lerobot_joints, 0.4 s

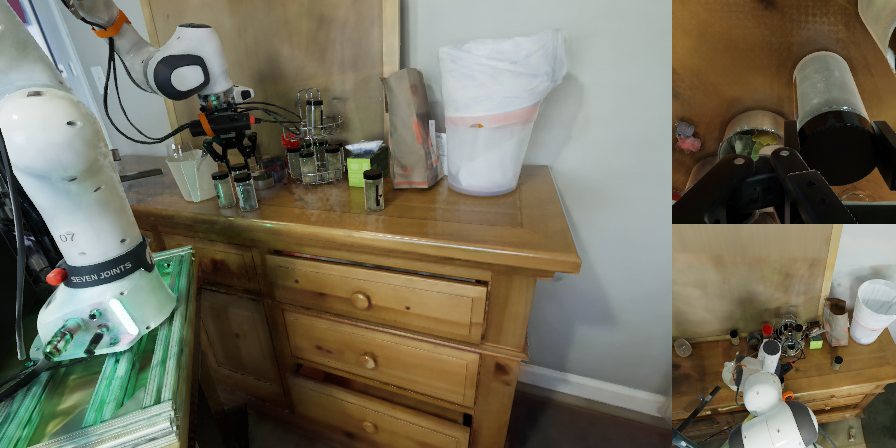R joints 19 -16 40 -159 36 156 -50, 244 357 82, 6 25 -97, -98 20 -1, 44. Camera 228 -595 325, 25 86 -44, 94 -32 -10
{"j1.pos": 19.3, "j2.pos": -16.4, "j3.pos": 39.8, "j4.pos": -159.1, "j5.pos": 35.7, "j6.pos": 156.5, "j7.pos": -50.3, "grip.pos": 51}

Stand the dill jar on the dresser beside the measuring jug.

{"j1.pos": 18.2, "j2.pos": -15.6, "j3.pos": 40.4, "j4.pos": -158.1, "j5.pos": 36.2, "j6.pos": 156.1, "j7.pos": -51.2, "grip.pos": 34}
